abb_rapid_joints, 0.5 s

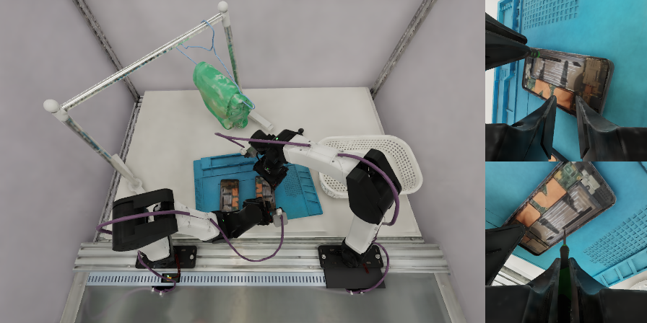R joints 45 105 79 -56 -3 -2, 230 -64 72, 5 12 -99, 73 -68 -5, 11. L joints -74 94 28 34 -24 32, 181 -22 33, 59 -64 -49, -75 -21 -63, 23. Camera -111 27 851, 49 2 -87, 0 -100 -2
T_ROB_R: MoveAbsJ [44.8,104.8,78.9,-56.2,-2.9,-1.8], vmax, fine, tool0;
T_ROB_R: g_MoveTo 11.1;
T_ROB_L: MoveAbsJ [-74.3,94.4,27.7,33.9,-23.8,32.3], vmax, fine, tool0;
T_ROB_L: g_MoveTo 23.0;

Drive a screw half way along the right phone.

T_ROB_R: MoveAbsJ [44.7,106.2,78.9,-56.8,0.1,8.0], vmax, fine, tool0;
T_ROB_R: g_MoveTo 0.0;
T_ROB_L: MoveAbsJ [-73.9,95.8,27.9,32.2,-22.2,32.5], vmax, fine, tool0;
T_ROB_L: g_MoveTo 23.6;
